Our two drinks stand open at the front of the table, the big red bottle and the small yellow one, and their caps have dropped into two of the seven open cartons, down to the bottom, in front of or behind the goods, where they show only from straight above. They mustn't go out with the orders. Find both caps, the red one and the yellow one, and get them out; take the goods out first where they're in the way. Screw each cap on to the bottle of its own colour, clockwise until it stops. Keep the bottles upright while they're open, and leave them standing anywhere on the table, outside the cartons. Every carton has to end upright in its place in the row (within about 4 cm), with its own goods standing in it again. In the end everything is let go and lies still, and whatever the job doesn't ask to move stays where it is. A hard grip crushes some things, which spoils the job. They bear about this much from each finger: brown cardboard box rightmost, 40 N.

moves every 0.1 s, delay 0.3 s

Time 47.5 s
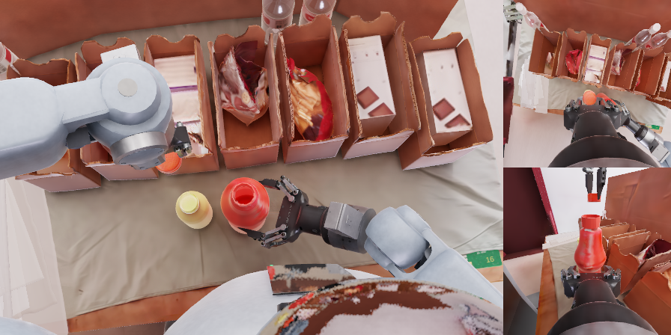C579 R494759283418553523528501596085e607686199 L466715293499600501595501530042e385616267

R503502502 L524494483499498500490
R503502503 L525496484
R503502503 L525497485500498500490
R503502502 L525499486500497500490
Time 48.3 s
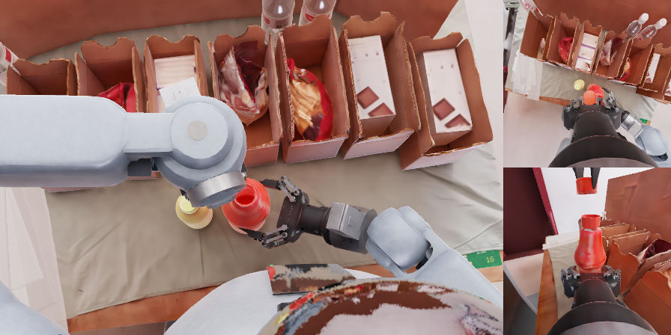C579 R494759283418552524528501596085e607686199 L487711282499600500593500537042e398626282

R503501502 L508502497
R503502502 L506502497499499500490
R503502502 L507503496
R502501502 L508503496500498500490
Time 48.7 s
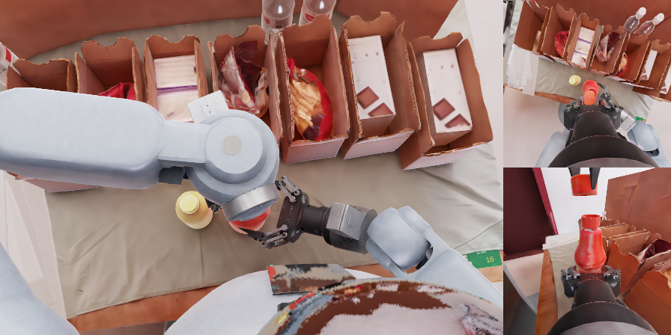C579 R494759283418552524528501596085e607686199 L493712279500600500592500539042e405628288

R502501502 L506502498
R503502502 L505502498
R503502502 L504502498
R502501502 L504502498499499501490
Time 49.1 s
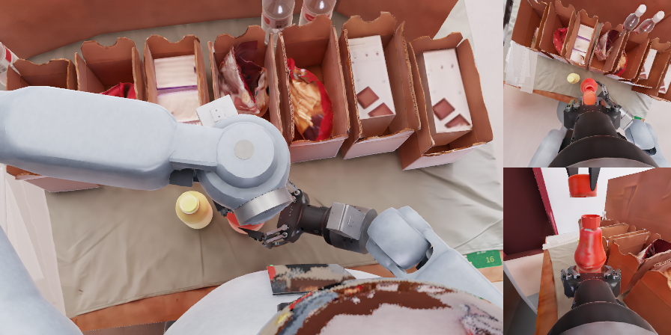C579 R494759283418552524528501596085e607686199 L496713278500600500591500541042e408629290

R502501502 L504503497
R503502502 L503502498
R503502502
R502501502
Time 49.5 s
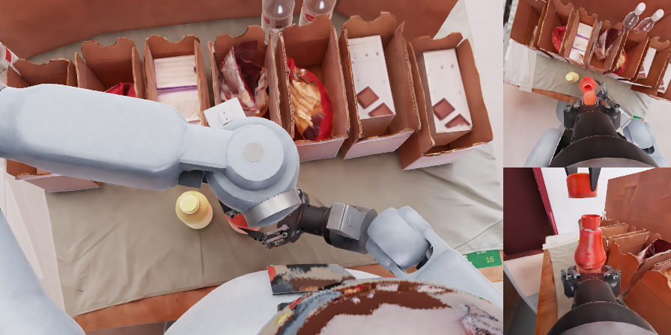C579 R494759283418552524528501596085e607686199 L499713277500600499591500541042e410630292

R502501502
R503502502
R503502502
R502501502
R502501502
R503502502
R503502502 L496503505
R502501502 L492505510
R502501502 L490507513
R503502502 L491507512e489493494
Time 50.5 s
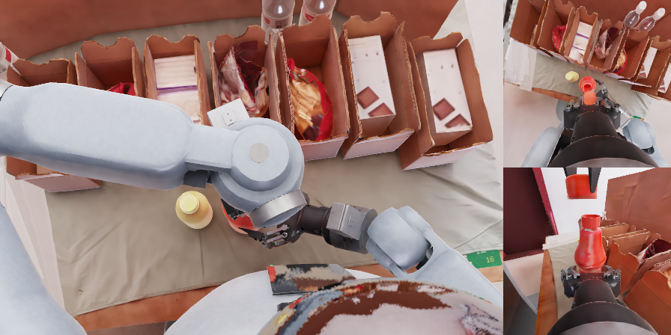C579 R494759283418552524528501596085e607686199 L498713277500600499591501541042e410630292

R503502502 L494510507e495493498
R502501502 L497510504
R502501502 L499510501
R502502502 L500507501
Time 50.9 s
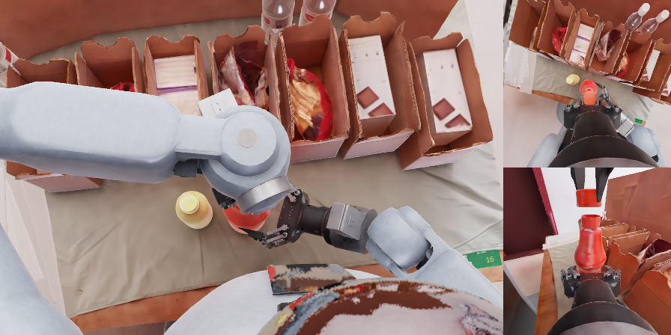C579 R494759283418552524528501596085e607686199 L495717281500600499591501542042e407630290

R503502502 L500506500
R502501502 L501506500e502496502
R502501502 L500506500e502496502
R502502502 L500505500
